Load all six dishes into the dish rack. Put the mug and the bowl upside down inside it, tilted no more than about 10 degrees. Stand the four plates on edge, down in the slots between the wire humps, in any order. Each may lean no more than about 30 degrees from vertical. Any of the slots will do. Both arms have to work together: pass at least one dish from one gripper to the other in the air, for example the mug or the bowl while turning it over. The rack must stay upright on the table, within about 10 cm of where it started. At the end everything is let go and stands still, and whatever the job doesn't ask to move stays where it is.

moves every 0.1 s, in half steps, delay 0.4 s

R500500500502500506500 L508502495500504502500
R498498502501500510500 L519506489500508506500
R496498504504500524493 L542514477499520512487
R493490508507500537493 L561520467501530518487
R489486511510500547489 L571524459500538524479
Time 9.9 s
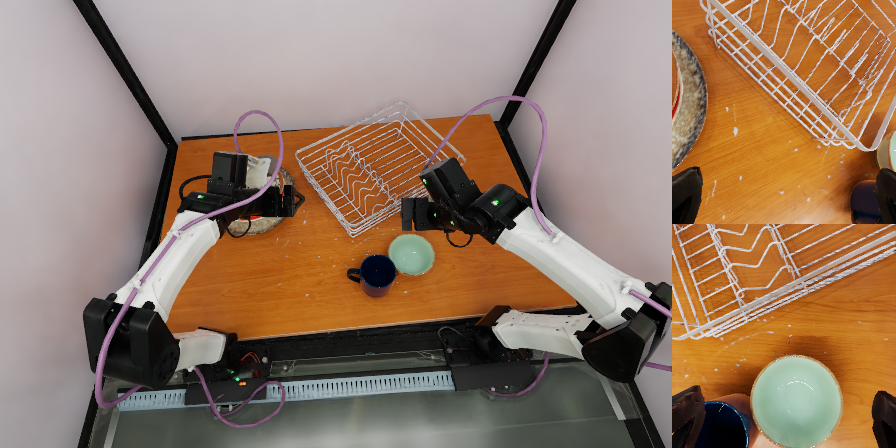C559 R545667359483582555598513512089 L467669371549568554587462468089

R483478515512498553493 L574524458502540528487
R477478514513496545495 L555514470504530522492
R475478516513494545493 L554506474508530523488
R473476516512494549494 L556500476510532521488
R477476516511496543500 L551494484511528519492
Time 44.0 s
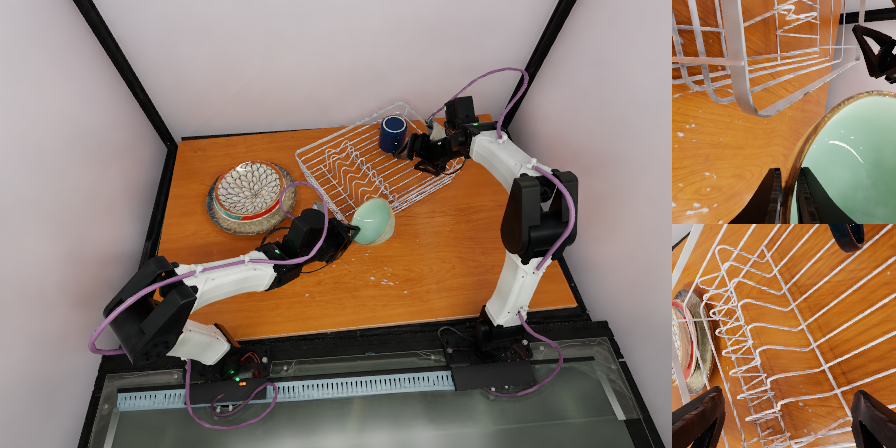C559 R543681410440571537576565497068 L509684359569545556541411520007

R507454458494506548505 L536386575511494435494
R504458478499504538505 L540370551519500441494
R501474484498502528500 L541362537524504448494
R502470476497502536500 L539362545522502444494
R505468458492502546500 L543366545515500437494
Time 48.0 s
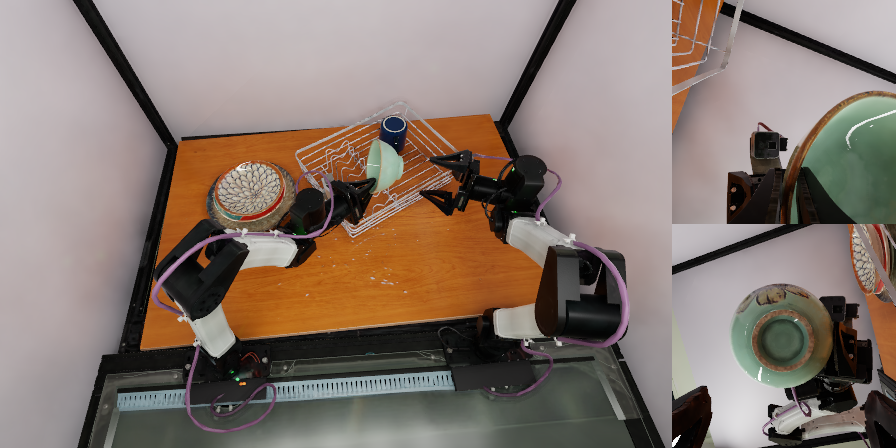C559 R546653374405499531489595470082 L520663378579498562478406525007

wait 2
R489496509502504504500
R477490516504508506500
R454490522503508510500
R440486525503508512500
R444484526503508512500
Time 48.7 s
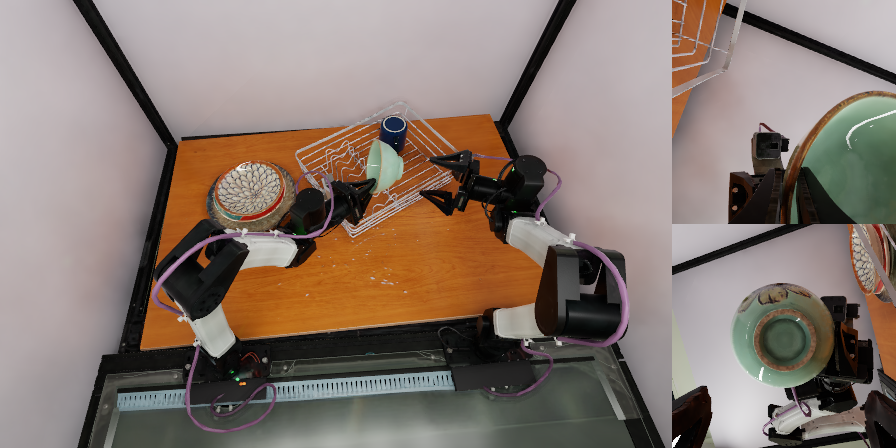C559 R546653375405499531489595470082 L520663378579499562479406525007

R454486524503508508500
R462482523506508506500
R464482521506506504500
R468480520508506503500
R474476520508506503500
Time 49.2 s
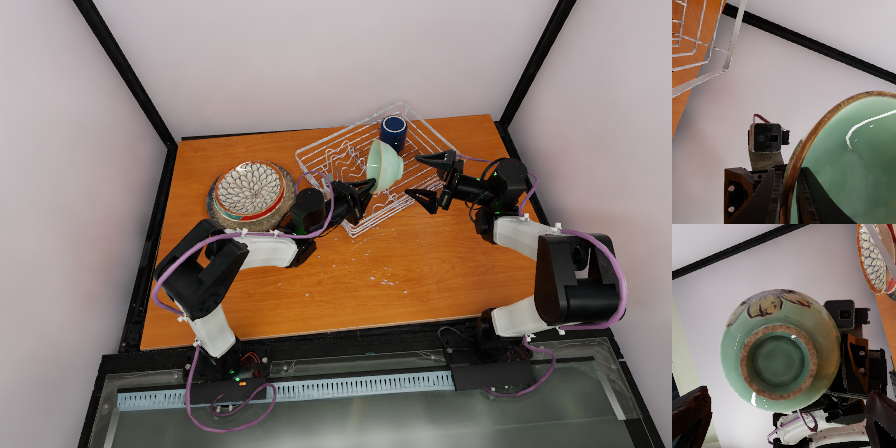C559 R538655377405496531485593468082 L520663378579499562479406525007

R481470517510504503500
R481472515510502501500
R479474514508502501500
R475474512508500501500
R475478512508500501500
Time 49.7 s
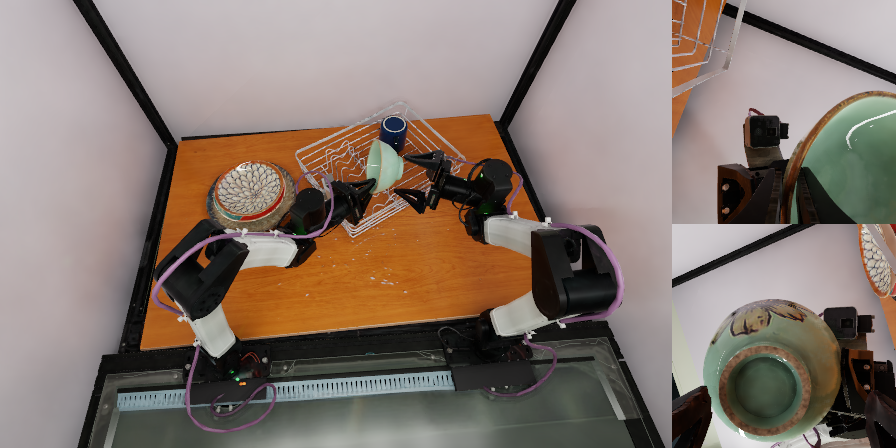C559 R532656379406495533483592466082 L520663378579499562479406525007

R483480511508502501500
R489480511510502501500
R491480509510502501460
R491478509510502501460
R492480505510500501460
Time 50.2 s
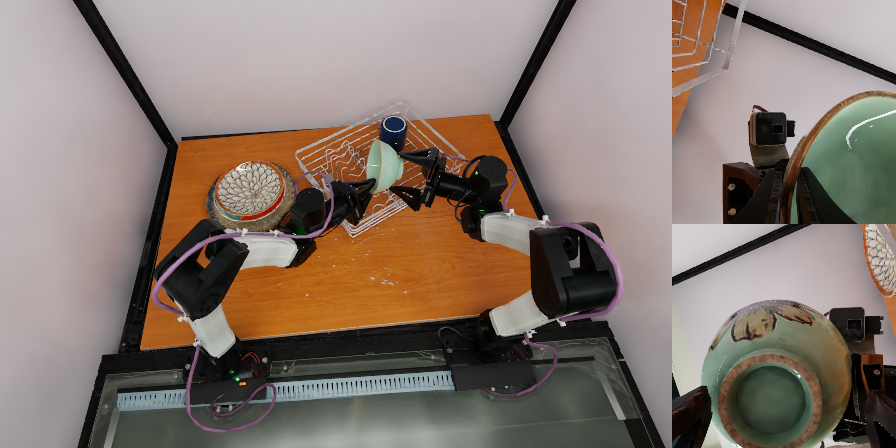C559 R529655379405495532483592466082 L520663378579499562479406525007

R488486497506496500460 L502492496
R488486495506496500460 L500492498
R490486495506496500460 L500492498
R491488493506496500490 L502494496
R492492493 L502496496
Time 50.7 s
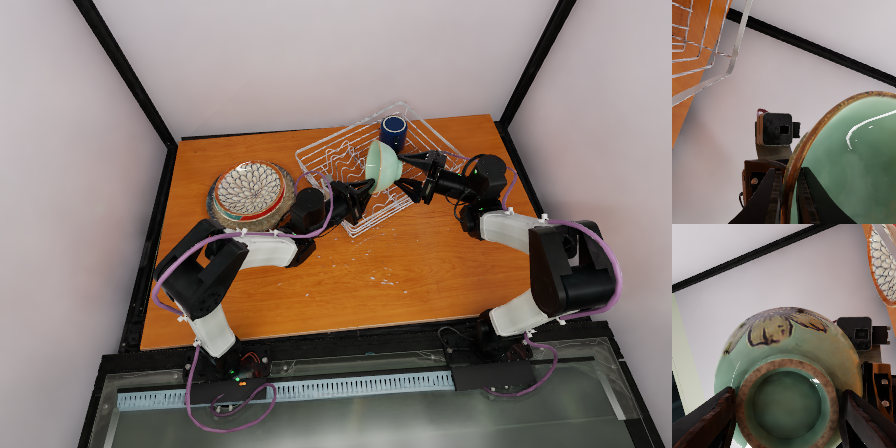C559 R530654382407494535482593468054 L519664379578500562480406526007

R494494494 L502498494
R494494494 L502500494
R494494494 L502500496
R494494494 L502500494
R494494494 L502500494
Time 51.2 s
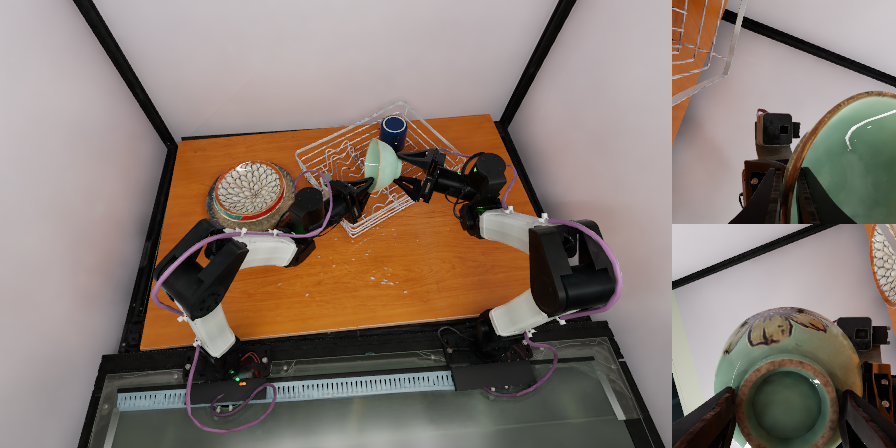C559 R529653382406494535482593469054 L519663379578499563479405524007

R494494494 L502500496
R494494494 L502500494
R494494494 L502500494
R494494494 L502500494
R494494494 L502500494
R494496494 L502500494
R494492494 L502506494496502500534
R496488494504498502490 L504514494494502502534
R498484494506498502490 L502522496492502503528
R517482509508506503490 L498540502487498509500
R525482516508510503490 L484542497487498511500
R525484518508510503490 L475542490489496511500
R528488524508512497490 L448546478487494515500
R530494530509514493490 L422548466485492517500
R530494530507514492490 L432542475487492515500
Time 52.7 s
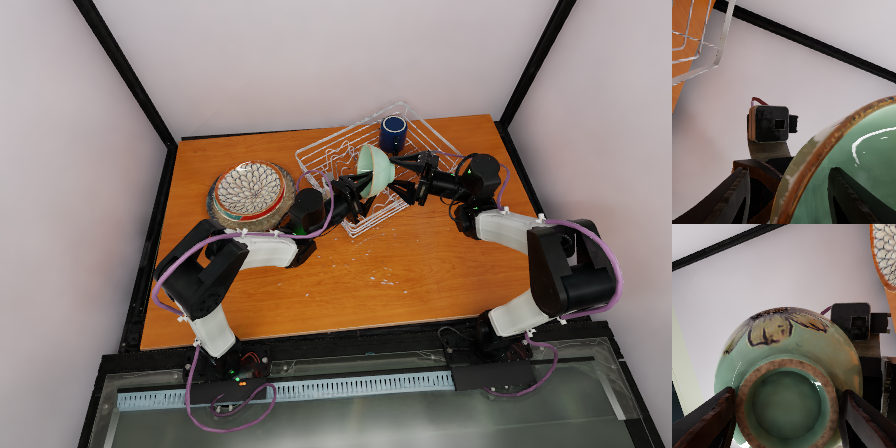C559 R525653379404494529484594469054 L520661378579495561476406524039

R535506541507516483490 L423552490482486521500
R540514549508518475490 L417576504474482526500
R544518552510518471490 L413592503469480532500
R550522552511520465490 L403594508467476534496
R552528550509520461490 L403602508465474537500
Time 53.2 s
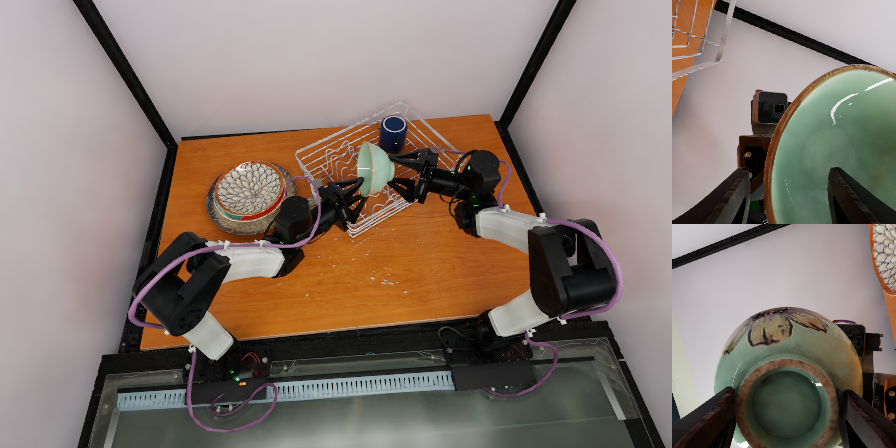C559 R525652380404495529486595471054 L513659372578495562476406523039

R552528548509520461490 L405612511463474539500
R552526548509520459490 L399622510461472543500
R555530546507518456490 L395626508459470543500
R553530544505518456490 L395624504459472543500
R553532546504516454490 L392624502459470543494
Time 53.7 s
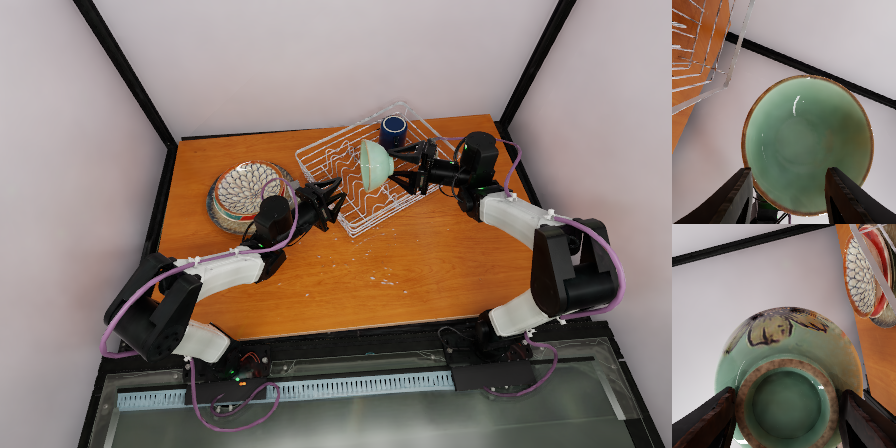C559 R526654386405509531501597476054 L499660373572503569478406526036

R553538546502516454490 L390624499457470543494
R553538544501514456490 L394622496457472541500
R551536542502514454490 L390624491457472541500
R551534542502512454490 L387620489455470541500
R547528540503512456490 L391614485457472539500
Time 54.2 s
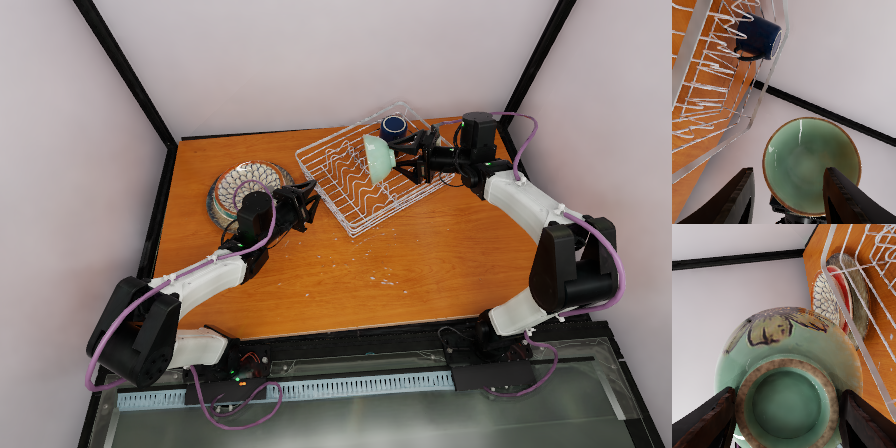C559 R528655392411527537522596481054 L484666377560519578485407534033

R543528539503510456490 L389612481457472539500
R541530537502508454490 L387606479457472539500
R541528537501506456490 L391598479459474537500
R545528542502506454490 L389592477457474537500
R547530540502506454490 L389584477459474537500
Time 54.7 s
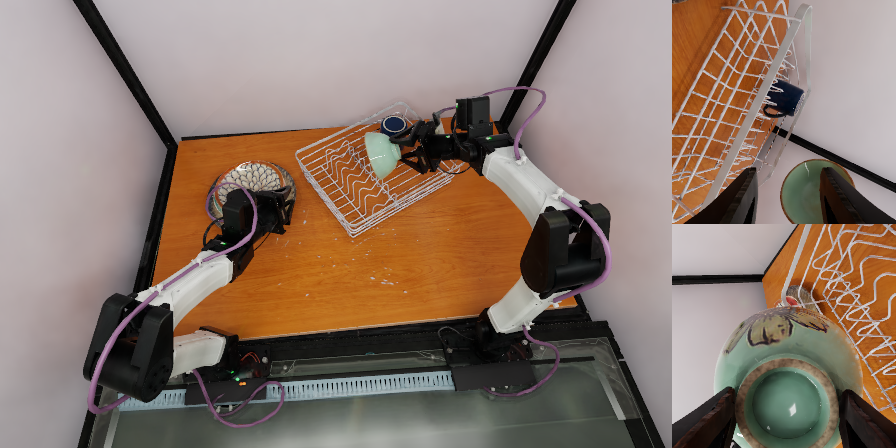C559 R532658400422547541543588482054 L467675379543536583491410543031

R547528538501506456490 L395576478461474535500
R551532540502504452490 L392576475459474533500
R555534542500504448490 L390580473457474533500
R553530536499504456490 L406578473458478529500
R561534535498504452490 L424576470460482527500
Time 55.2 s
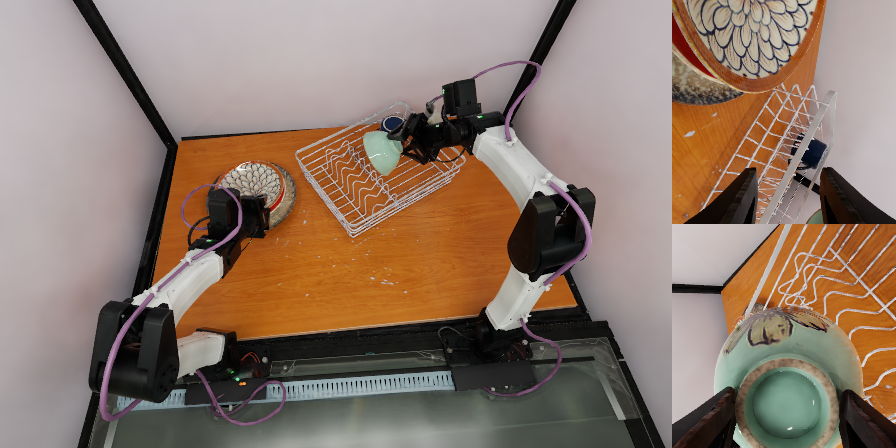C559 R533661408435563543563576484054 L450683379524551583495416553031

R568538533496504448490 L441572465462486523500
R577538538497504440490 L453564466466490519500
R583540539497504436490 L460558467469492516500
R590540527493504435490 L470554468471494512500
R593536519491504439490 L474552470473496510500
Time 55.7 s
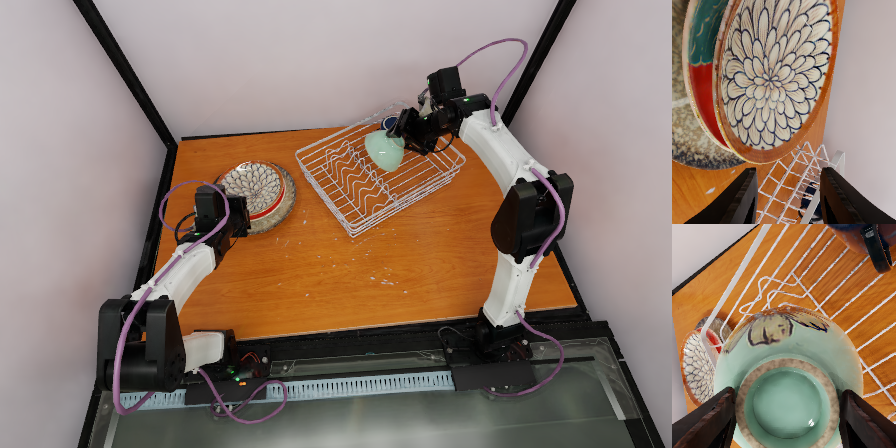C559 R535666415452577543580558485054 L436687380508559580496420560031

R589528511492504447490 L476550470473496510500
R586522503491504455490 L476550470473496510500
R580516498491504461490 L480548470475496508500
R574510502493504465490 L488538473479498506500
R570510503495504467490 L494526477484498505500
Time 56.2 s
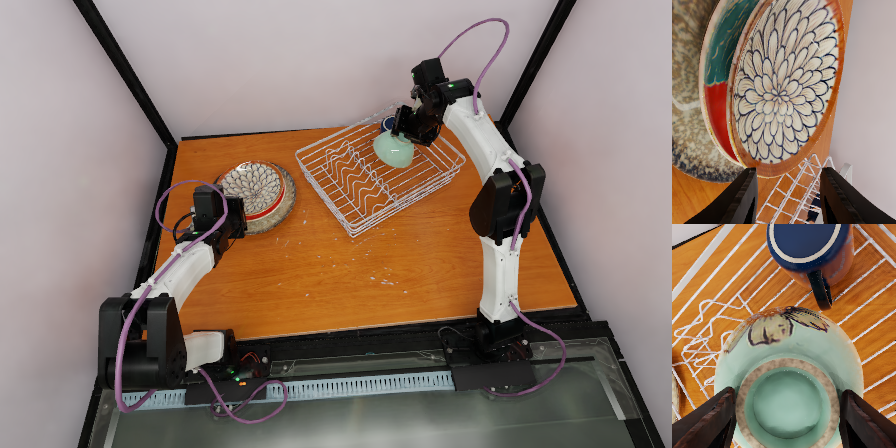C559 R541672423477587543594531487054 L433688380504562579498421562031

R568512499492504469490 L497518484488500501500
R566512497492506469490 L501512490494500500500
R566510499492506471490 L502504496
R562508499494506475490
R558506497494506479490
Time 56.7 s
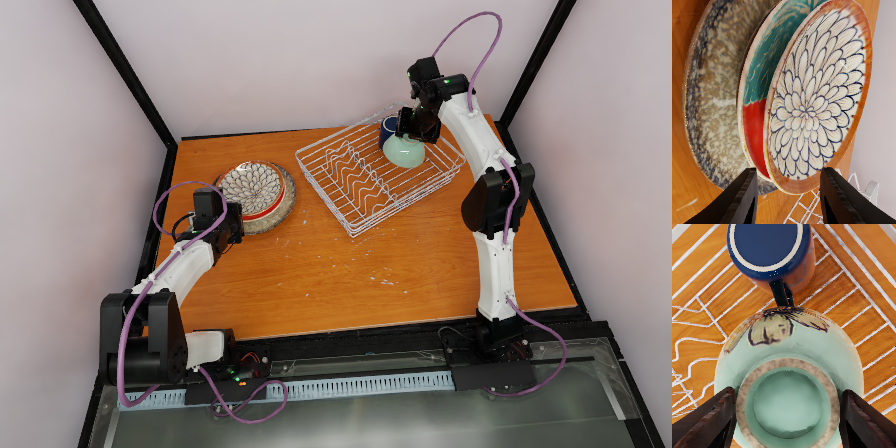C559 R546674424491591541598515488054 L431693377500569572500428569031

R557504494495506484490
R552502496495506486490
R550502496497508488490
R550502496497508488490
R546502498497508490490
